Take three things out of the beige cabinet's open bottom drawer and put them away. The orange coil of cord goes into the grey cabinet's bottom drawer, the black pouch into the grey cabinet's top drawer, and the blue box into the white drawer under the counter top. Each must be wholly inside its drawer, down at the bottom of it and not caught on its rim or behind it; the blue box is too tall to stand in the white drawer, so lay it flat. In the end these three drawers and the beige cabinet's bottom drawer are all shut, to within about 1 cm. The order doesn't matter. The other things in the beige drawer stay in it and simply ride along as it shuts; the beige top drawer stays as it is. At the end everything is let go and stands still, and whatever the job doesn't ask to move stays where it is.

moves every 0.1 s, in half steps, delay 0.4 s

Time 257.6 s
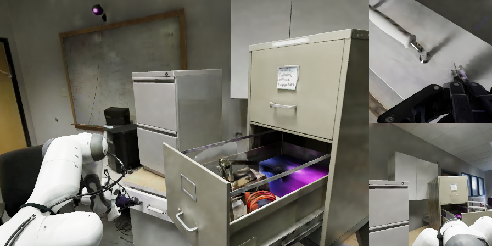C514 R431694538578546542438562547000e398570439

R521506548500494496500
R517506543500494496500
R515506539500494496500
R513504536500494496500
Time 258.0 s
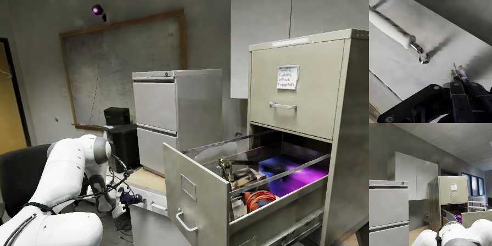C514 R434694544578545543438562547000e400573441

R512504532500494496500
R511504530500494496500
R510504528500494496500
R509504526500494496500
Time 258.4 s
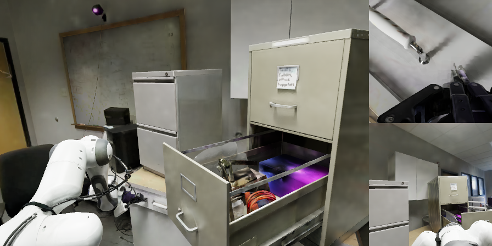C514 R436695546578545543438563547000e401575442

R509502525501494497500
R504502520501494497500
R501500513
R500500500500500500500
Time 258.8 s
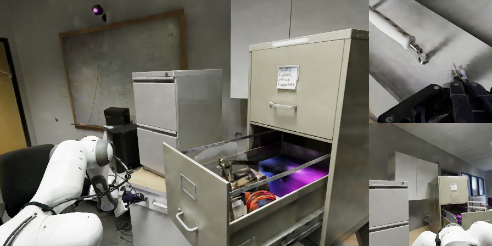C514 R436695547578545543438563547000e401576442

R500500500
hold
hold
R488498477
